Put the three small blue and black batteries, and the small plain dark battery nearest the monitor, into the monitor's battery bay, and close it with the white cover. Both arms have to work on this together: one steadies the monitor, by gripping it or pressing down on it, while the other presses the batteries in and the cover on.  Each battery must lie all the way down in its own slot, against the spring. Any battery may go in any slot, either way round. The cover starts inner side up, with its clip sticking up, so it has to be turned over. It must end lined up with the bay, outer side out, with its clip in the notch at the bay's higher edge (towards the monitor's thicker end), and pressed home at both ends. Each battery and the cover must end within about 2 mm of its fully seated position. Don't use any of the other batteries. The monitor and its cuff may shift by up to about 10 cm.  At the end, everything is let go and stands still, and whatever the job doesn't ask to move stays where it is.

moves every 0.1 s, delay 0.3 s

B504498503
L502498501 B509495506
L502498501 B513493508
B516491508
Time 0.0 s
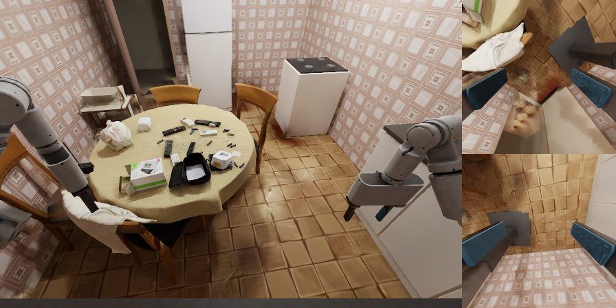C541 R607643335501600498600499501094e636602292 L395618334502600493576494435094e361582301 E500541

B517490509
B517490509
B517490510
B517490510
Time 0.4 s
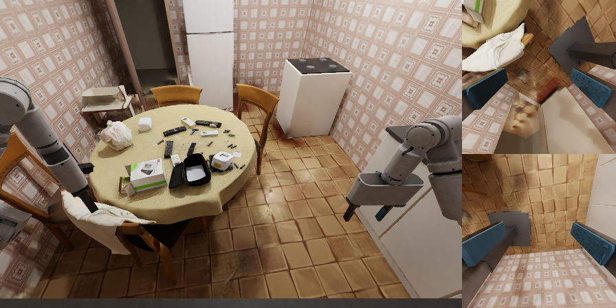C541 R607648344501600498600499501094e636607301 L395623343502600493576494435094e361587311 E500541

B516490510
B516490510
B516490509
B517490510
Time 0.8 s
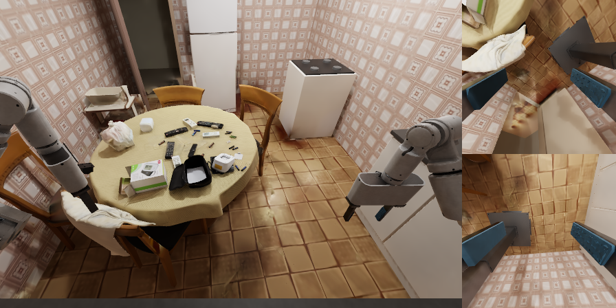C541 R605648337501600498600499500094e634606294 L393623337502600493576494435094e359587304 E500541

B517490510
B517489510
B517489510
B517489510
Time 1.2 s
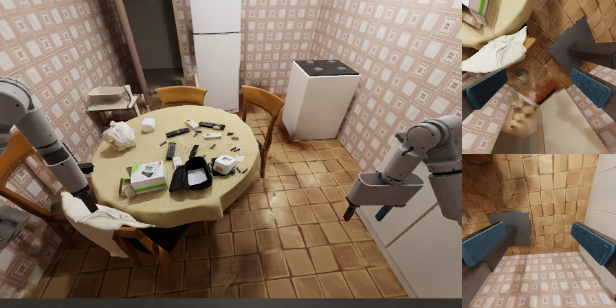C541 R604650339501600498600499500094e633608296 L391625339502600493576494435094e358589307 E500541

B517490509
B517490509
B516490509
B516490510
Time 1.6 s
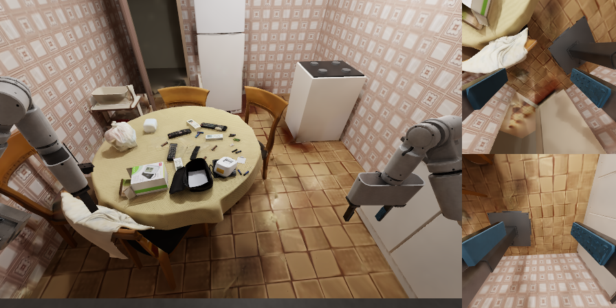C542 R607651342501600498600499501094e636610298 L395627341502600493576494435094e361591308 E500541

B516490510
B516490510
B517490510
B517490510
